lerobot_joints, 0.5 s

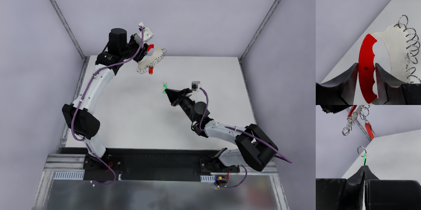R joints 41 78 29 61 6 36, 308 -29 246, 79 57 20, 57 -58 -58, 2. L joints -21 101 108 -27 19 25, 477 92 345, 72 -61 -34, -69 -65 -31, 29. Camera -165 4 955, 48 2 -88, 2 -100 -1
{"right_j1.pos": 41.2, "right_j2.pos": 77.7, "right_j3.pos": 28.6, "right_j4.pos": 60.6, "right_j5.pos": 5.7, "right_j6.pos": 35.5, "right_grip.pos": 2, "left_j1.pos": -20.6, "left_j2.pos": 101.4, "left_j3.pos": 107.6, "left_j4.pos": -26.5, "left_j5.pos": 19.3, "left_j6.pos": 25.5, "left_grip.pos": 33}

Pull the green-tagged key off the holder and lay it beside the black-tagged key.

{"right_j1.pos": 41.2, "right_j2.pos": 77.5, "right_j3.pos": 27.9, "right_j4.pos": 67.3, "right_j5.pos": 6.2, "right_j6.pos": 36.1, "right_grip.pos": 0, "left_j1.pos": -20.6, "left_j2.pos": 101.3, "left_j3.pos": 107.7, "left_j4.pos": -26.0, "left_j5.pos": 19.0, "left_j6.pos": 25.2, "left_grip.pos": 0}
